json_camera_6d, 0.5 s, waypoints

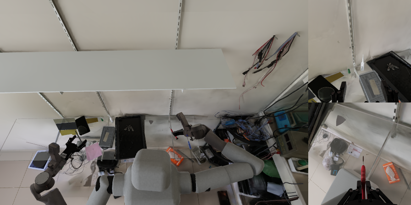R 152 232 1201, -48 21 85, 82 -25 52, 9. L -456 227 967, 36 -62 70, 93 30 -21, 70. Camera 1182, 0 -55 -83
{"right": {"position": [0.152, 0.232, 1.201], "rotation": [-0.317, -0.947, 0.049, 0.817, -0.246, 0.521], "gripper": 0.009}, "left": {"position": [-0.456, 0.227, 0.967], "rotation": [0.079, -0.724, -0.686, 0.930, 0.301, -0.211], "gripper": 0.070}}

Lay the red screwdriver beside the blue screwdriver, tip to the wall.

{"right": {"position": [0.178, 0.230, 1.202], "rotation": [-0.155, -0.980, 0.129, 0.891, -0.082, 0.446], "gripper": 0.000}, "left": {"position": [-0.456, 0.227, 0.967], "rotation": [0.079, -0.724, -0.686, 0.930, 0.301, -0.211], "gripper": 0.070}}
